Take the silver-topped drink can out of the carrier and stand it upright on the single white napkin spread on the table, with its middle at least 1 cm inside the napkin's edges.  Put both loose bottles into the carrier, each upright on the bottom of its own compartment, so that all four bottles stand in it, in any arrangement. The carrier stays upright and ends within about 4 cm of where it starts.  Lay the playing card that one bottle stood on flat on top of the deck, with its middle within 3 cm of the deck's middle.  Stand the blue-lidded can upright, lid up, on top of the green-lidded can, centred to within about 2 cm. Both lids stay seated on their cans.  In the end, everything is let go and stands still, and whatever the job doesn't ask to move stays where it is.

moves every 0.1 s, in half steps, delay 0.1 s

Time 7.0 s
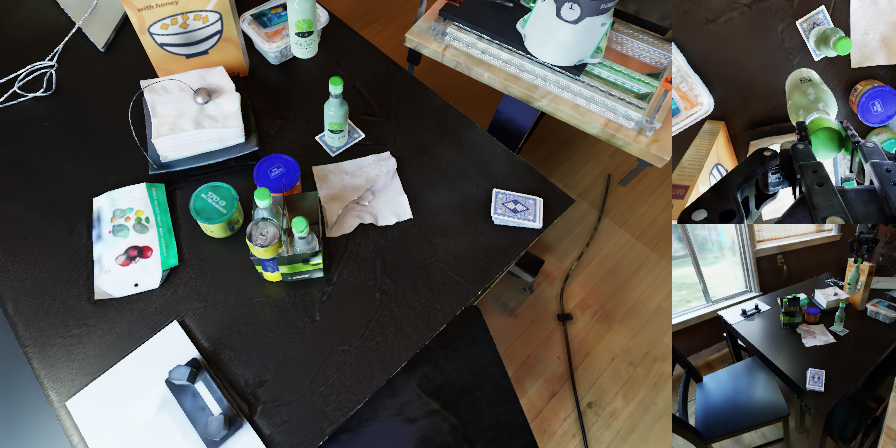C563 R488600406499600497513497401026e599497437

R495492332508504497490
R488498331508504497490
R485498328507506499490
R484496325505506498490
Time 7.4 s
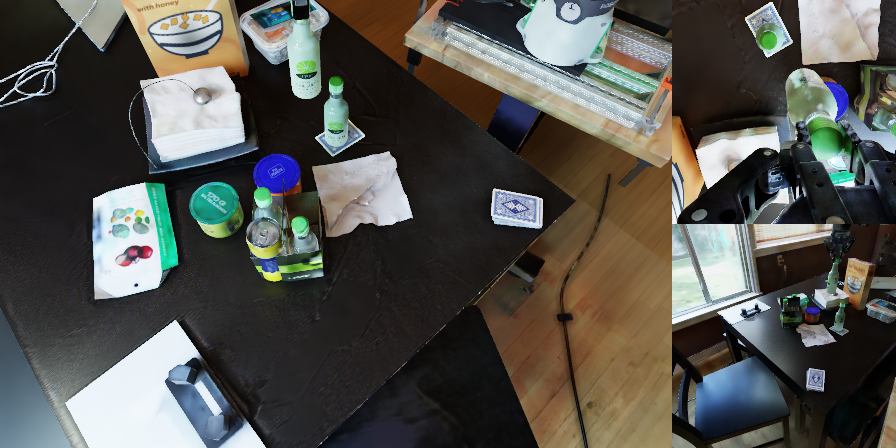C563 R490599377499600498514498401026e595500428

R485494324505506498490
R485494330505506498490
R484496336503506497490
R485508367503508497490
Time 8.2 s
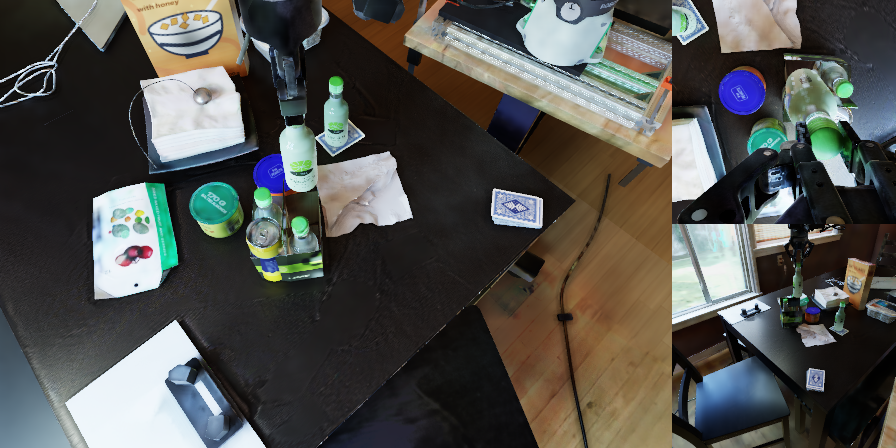C563 R489603340500600499514499401026e583509412

R493504491503506499490
R493492491502506501490
R495488491502506501490
R495488491502506501490
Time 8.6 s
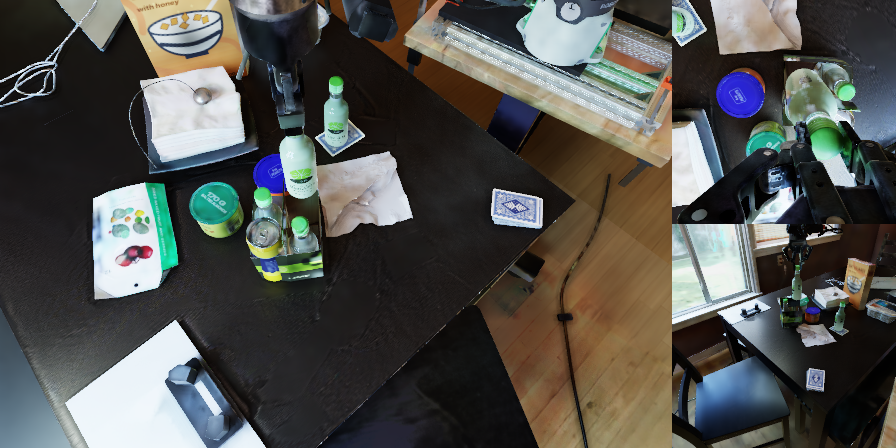C563 R488605339500600500514500401026e582511410

R497490492502506501490
R498494495
R500496496
hold
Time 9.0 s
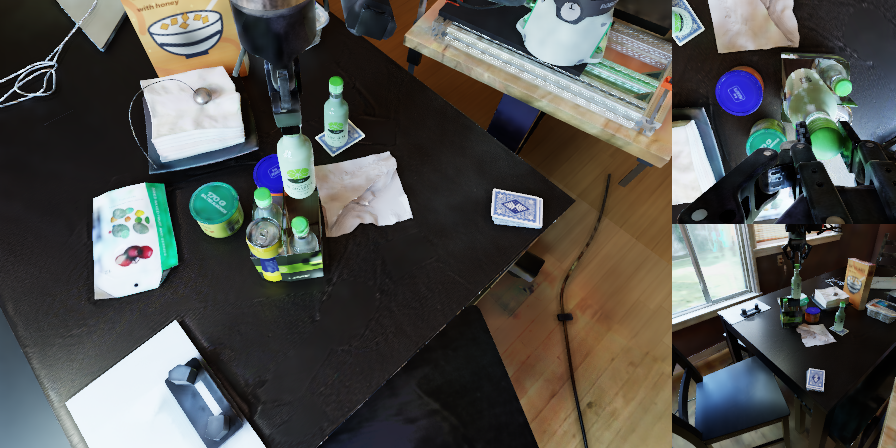C563 R488604338500600499512499401026e582511410

hold
hold
R499502504
hold
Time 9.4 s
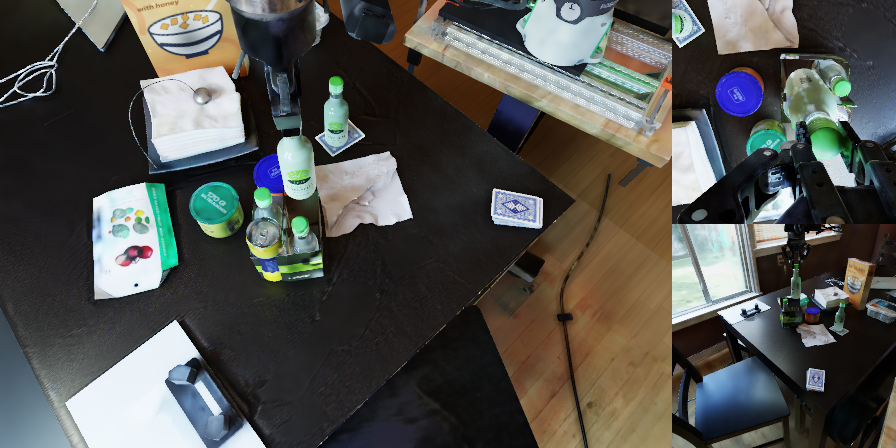C563 R488604338500600500512500401026e582511409

hold
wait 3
R498514495
R496528488
R496550488
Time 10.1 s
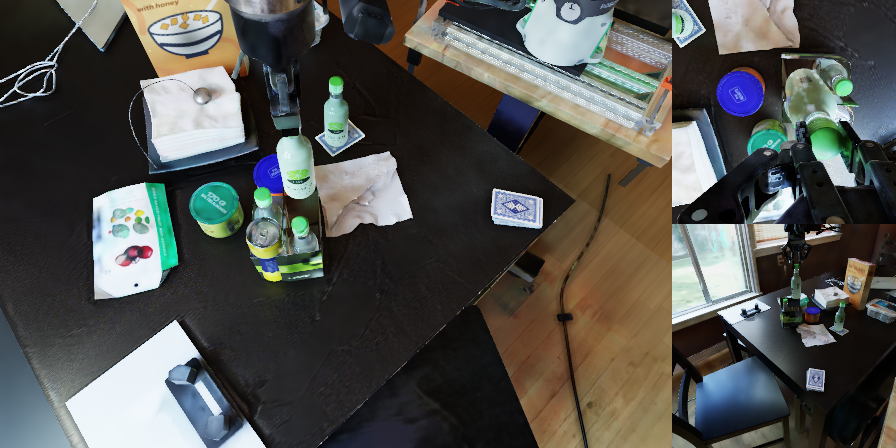C563 R488605338501600501511501401026e581512409

R494566489
R491566490
R492560493
R496540494
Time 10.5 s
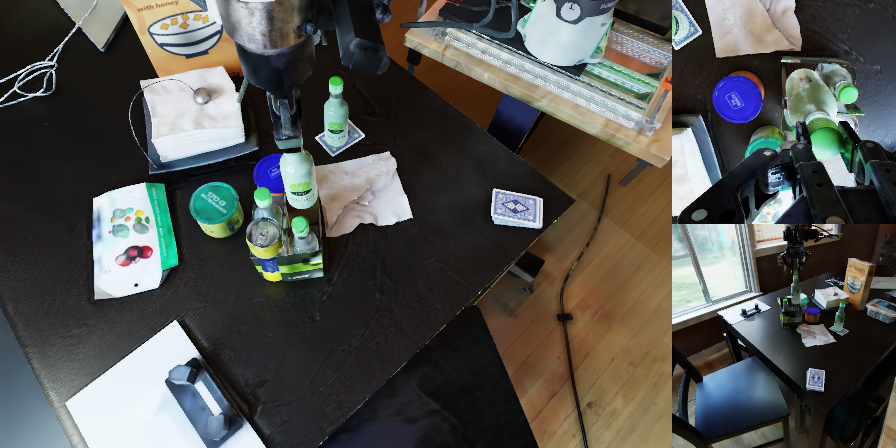C563 R488613337501600502512502401026e579514407

R500520496
R501508496
R501502496
hold
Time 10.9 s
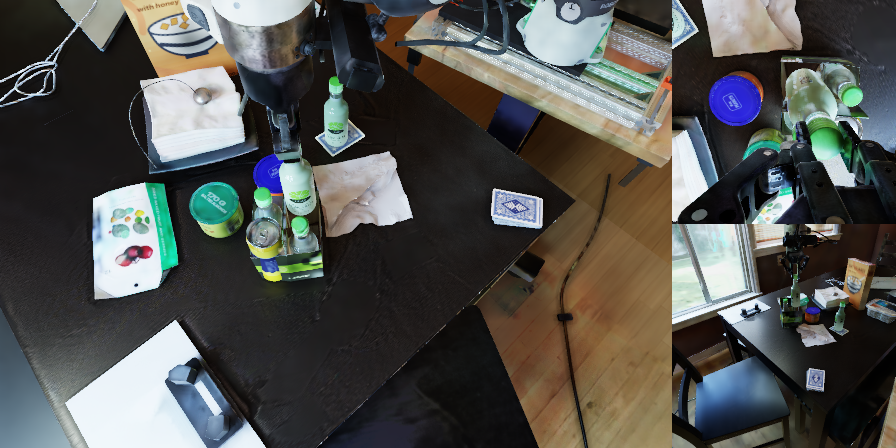C563 R487616337501600502512502401026e578516406

R501516496
R503532499
R504546500495500502490
R503554499495500502490
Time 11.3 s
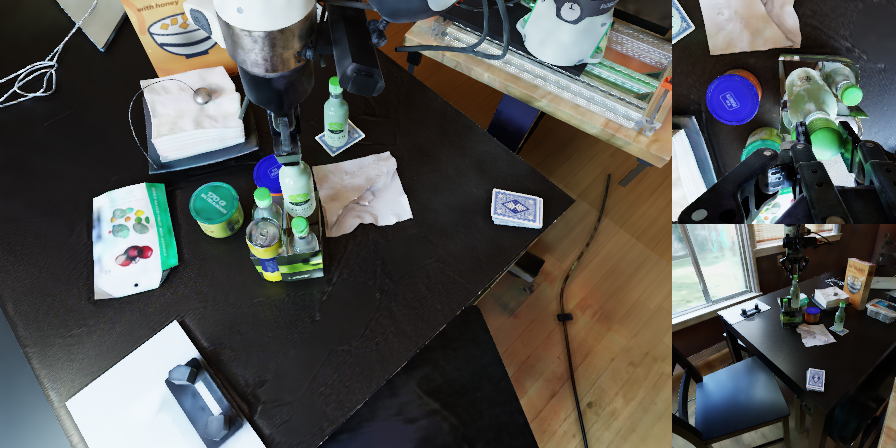C563 R487618337500600501512501401026e578516406

R503564497
R501570496
R501586496
R501600496
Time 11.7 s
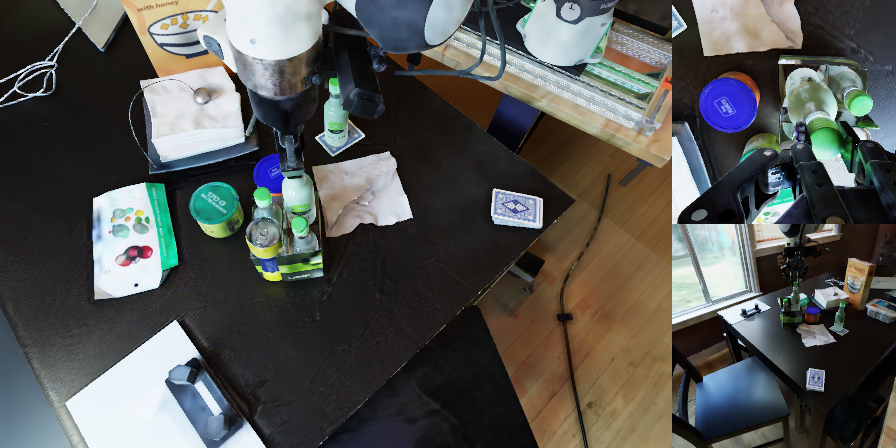C563 R487627337499600501512501401026e577517404

R501598496
R500590496
R500568496
R500548494
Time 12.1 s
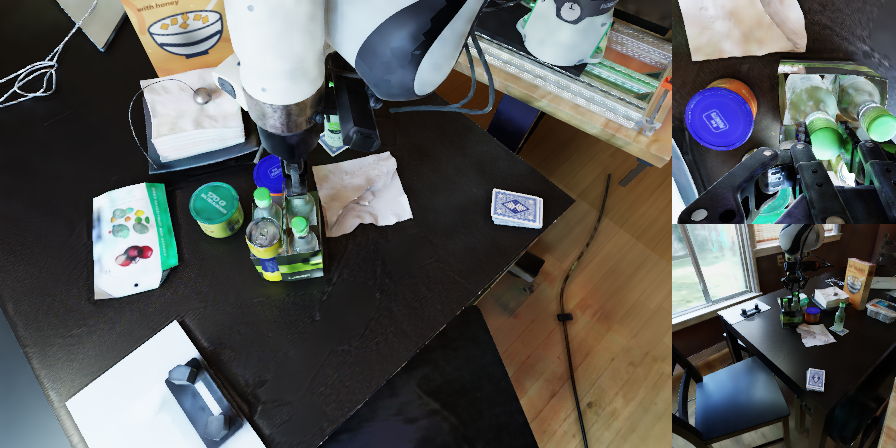C563 R487641337499600501512501401026e574522401

R500534494494500498490
R502526494494500498490
R501518496494500498490
R501512496
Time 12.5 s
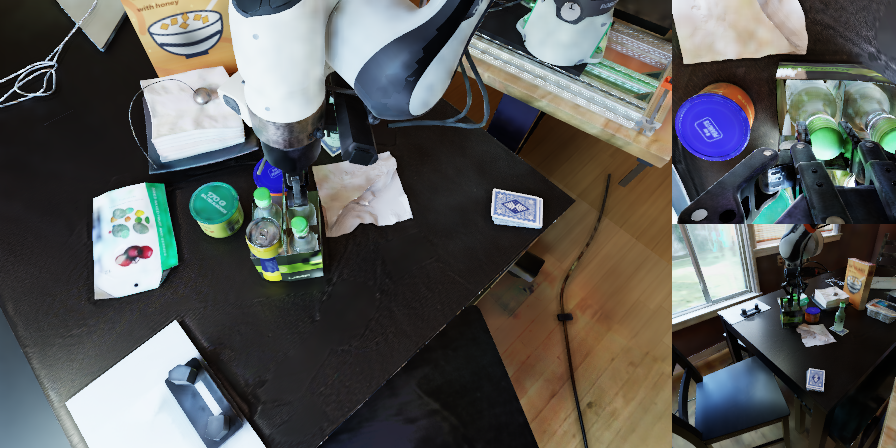C563 R487646337499600501512501401026e572524400

R501506496
R501504496
R501504496
hold
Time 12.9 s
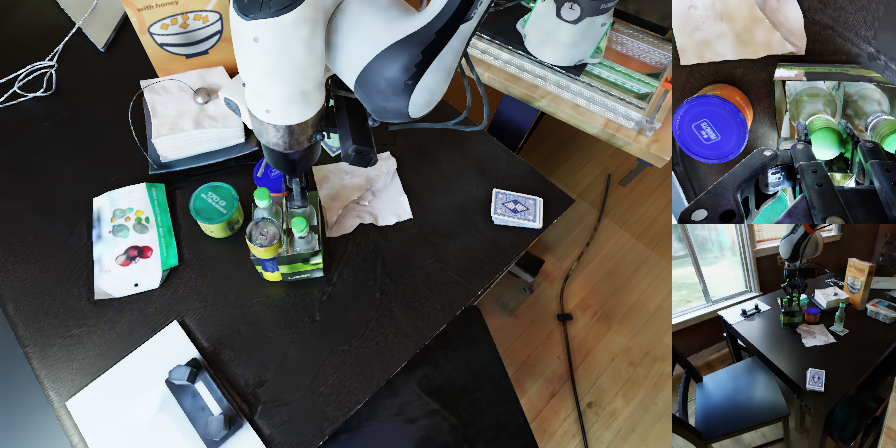C563 R487647337499600500511500401026e572524400

hold
hold
hold
hold
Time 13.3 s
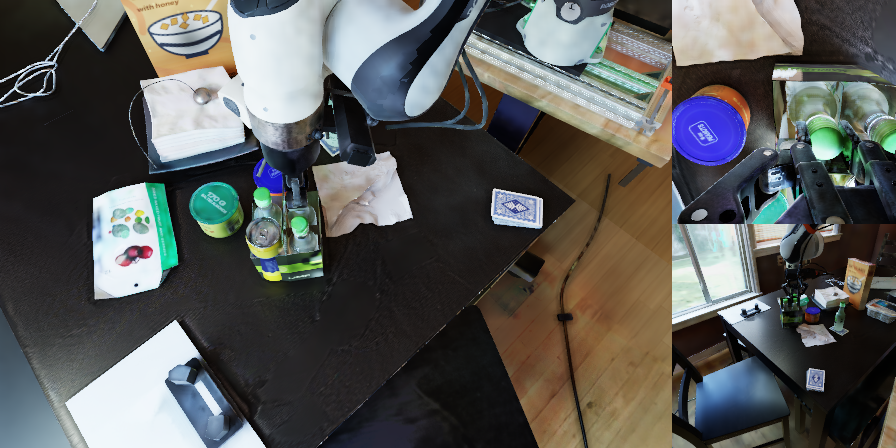C563 R487648337500600499511499401026e571525400

hold
hold
R500500500500500500519
R500500500500500500519
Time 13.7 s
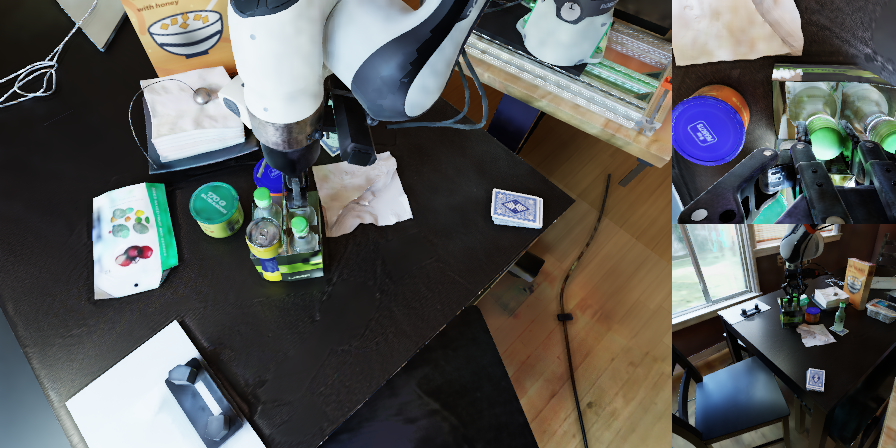C563 R487648336500600499512499401026e571524400

R500476500500500500519
R501452503500500500512
R487430488500488500528
R477416478503476499525
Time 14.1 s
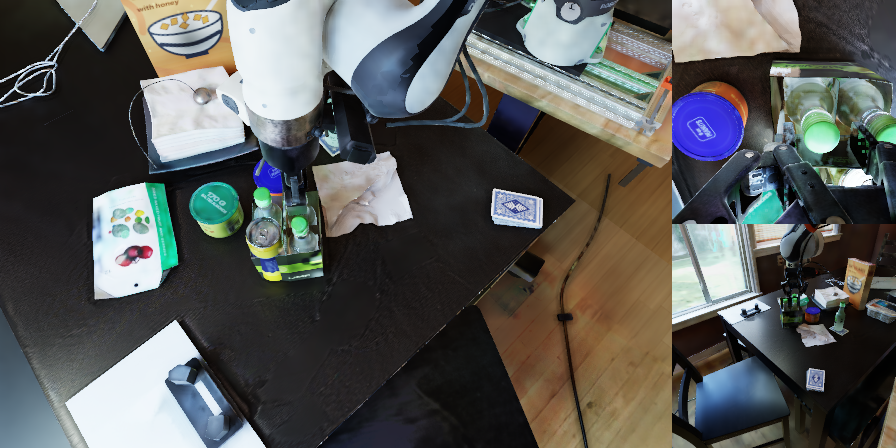C563 R487645336499600498513498401046e572524401

R460424460503456497523
R444438447505440498513
R436462444505434498500
R429484446507432499500
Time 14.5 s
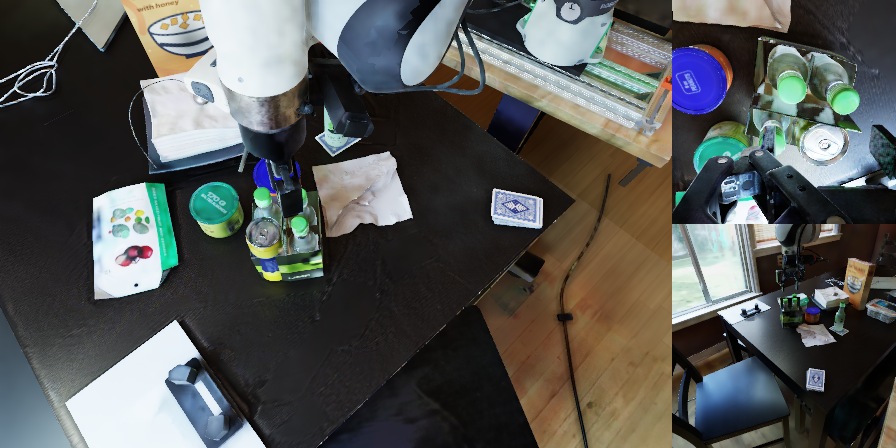C563 R483632329499600495534496406070e571524401

R437522457509450499500
R444550467509468499500
R460562482509484499500
R471562491509492499500
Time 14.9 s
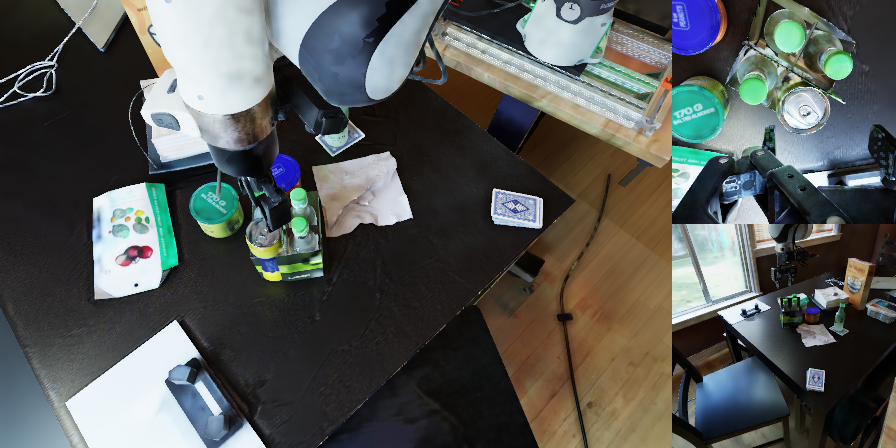C563 R476633323500600495556496417070e566532399

R479540498508496501500
R483520500506498500500
R485504500506498502500
R487498501
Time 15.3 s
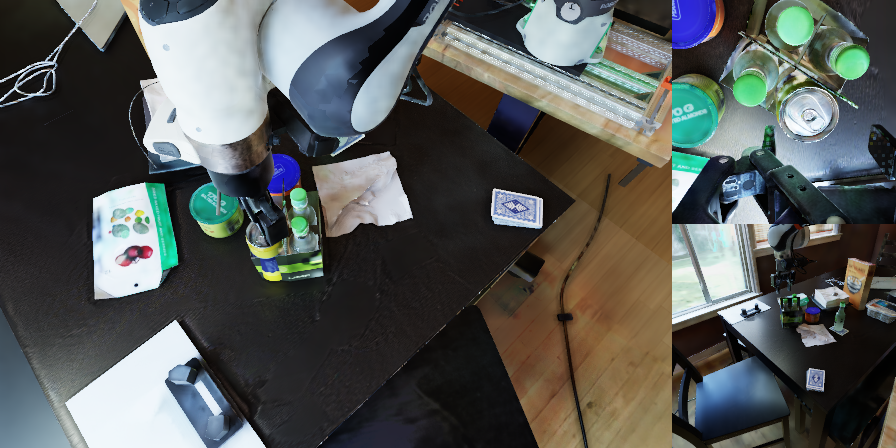C563 R475640322501600496557496418070e563537397

R488500504506498502500
R490502504506500500500
R492504503
R495504502
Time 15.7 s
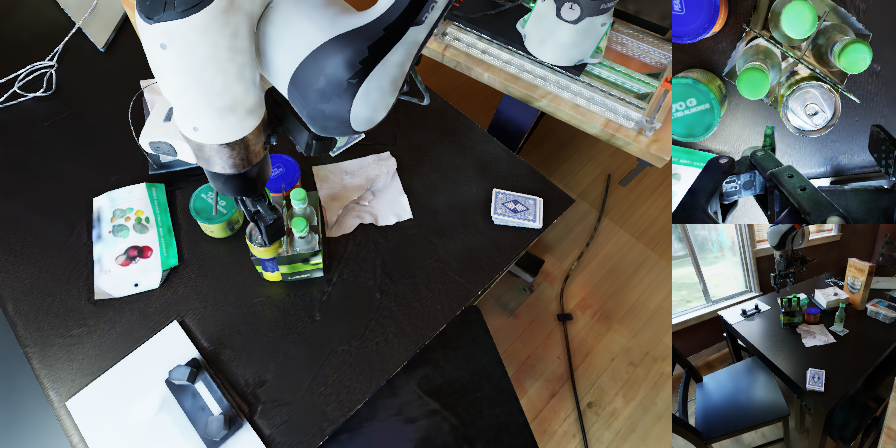C563 R474639322500600497558498419070e563538397

R496504500
hold
hold
hold
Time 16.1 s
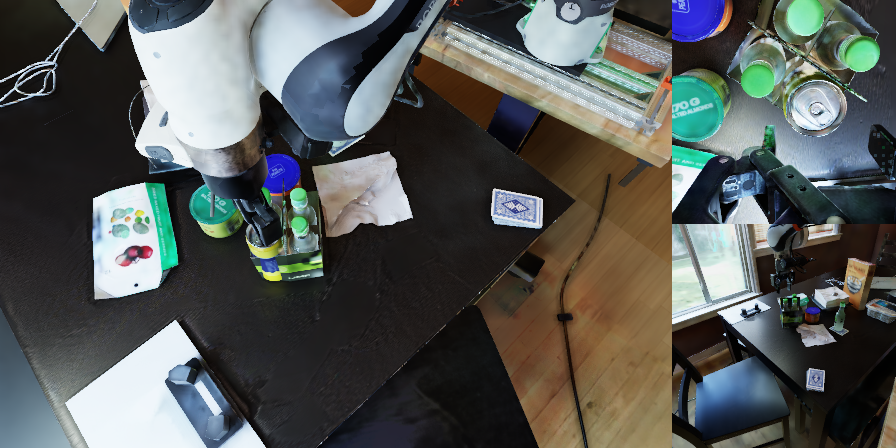C563 R473640322501600499558499419070e562540396

hold
hold
hold
hold
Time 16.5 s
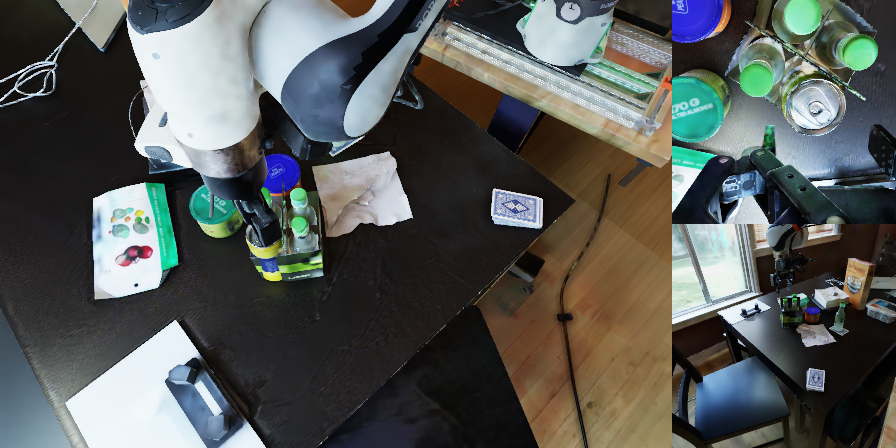C563 R473640322501600499557499418070e562540396

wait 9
R504520506502498501500
R505542509
R505566509
R500584504
R496578499
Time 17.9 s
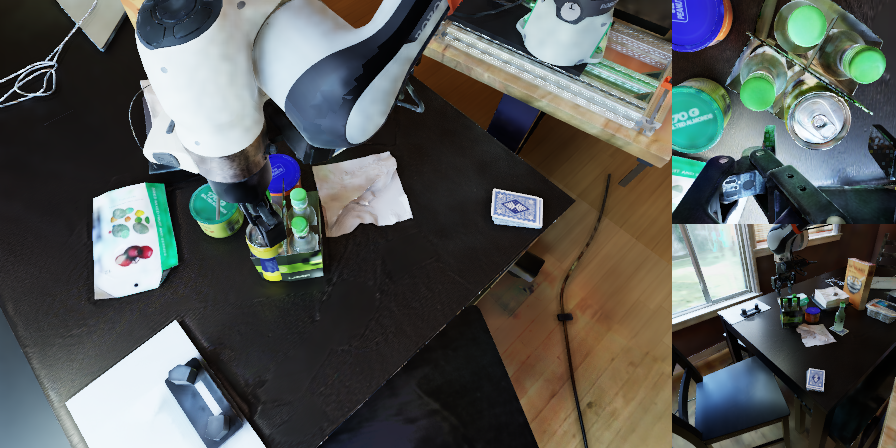C563 R474644323502600500558499418070e562541396

R493566497
R493542497
R493524497
R493512497
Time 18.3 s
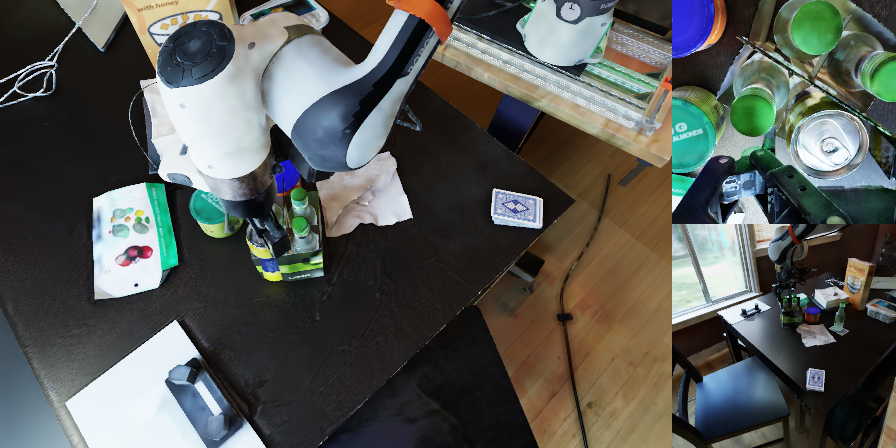C563 R474653323502600501558499418070e560544395

R493508497
R493508497
R494506498
R496504499
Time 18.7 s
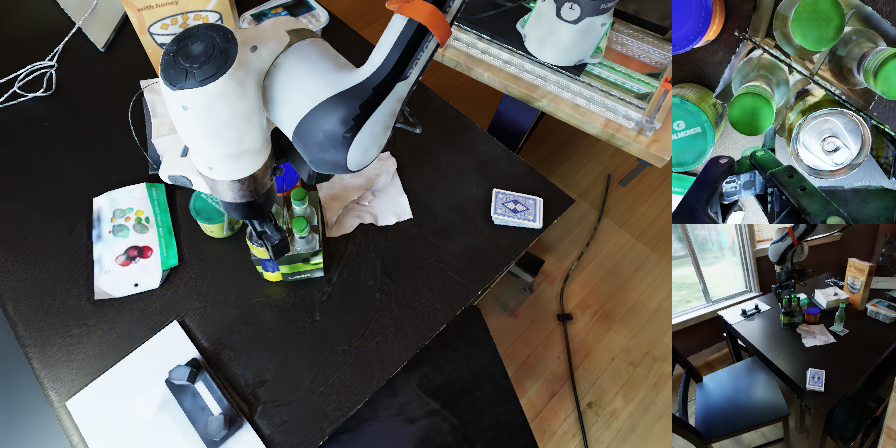C563 R474654323501600500558499418070e560545395

hold
hold
hold
hold
R499498502502498501460
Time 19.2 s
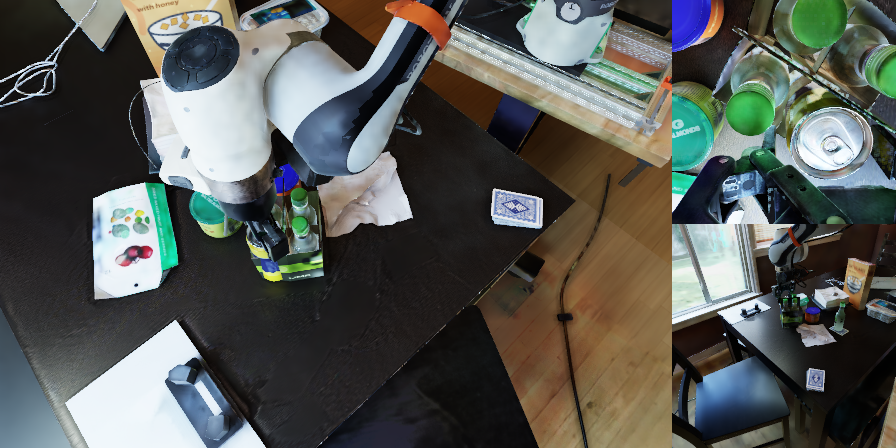C563 R474654323500600499558499418070e560545395

R499500502502498501460
R499500502502498501460
R500500504502498501460
R499484504502498501460
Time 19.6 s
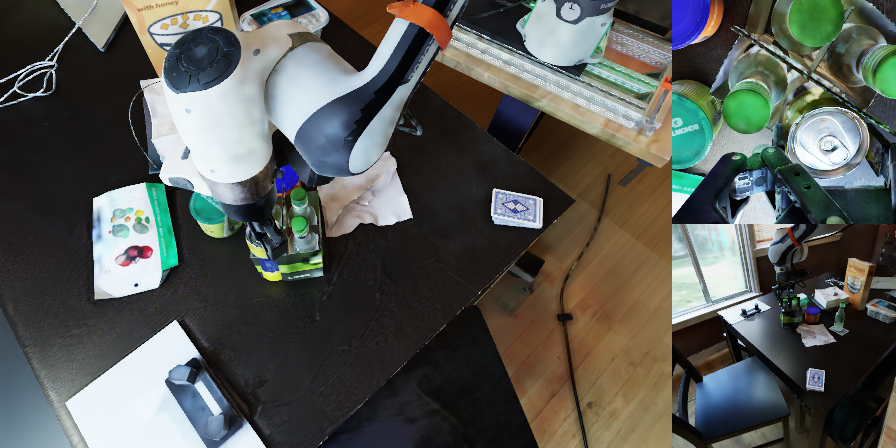C563 R474654322500600499558500419058e560545394

R499466504502498501460
R499440504
R500414504
R502372505
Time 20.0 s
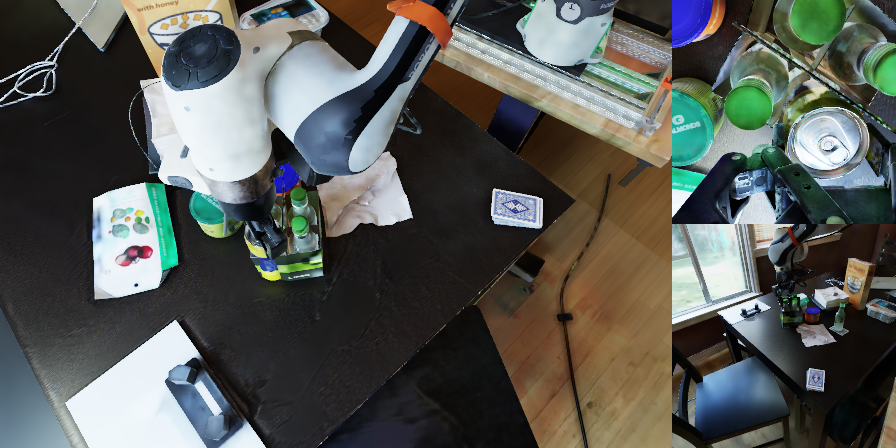C563 R473653322499600499559500419058e561544395

R505340504
R507312505
R509298506
R531304525
